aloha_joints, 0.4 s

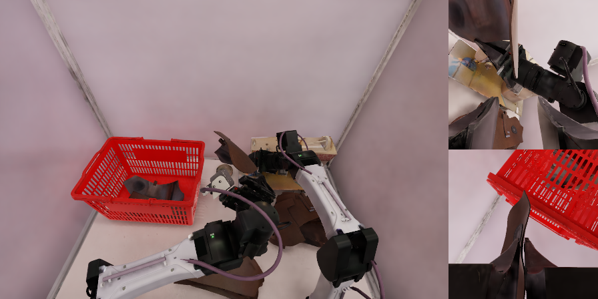R joints 10 103 105 -48 -29 109, 446 -111 298, 50 59 -63, -83 14 -54, 3. L joints -76 106 115 -17 -74 -58, 268 -109 419, 100 1 -6, 5 -64 77, 40. Camera -68 -22 878, 71 -2 -71, -3 -100 0
[-1.327, 1.857, 2.012, -0.300, -1.295, -1.015, 0.46, 0.174, 1.796, 1.834, -0.834, -0.513, 1.904, 0.03]

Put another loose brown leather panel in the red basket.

[-1.239, 1.873, 2.007, -0.245, -1.197, -0.981, 0.46, 0.174, 1.796, 1.834, -0.835, -0.513, 1.904, 0.00]
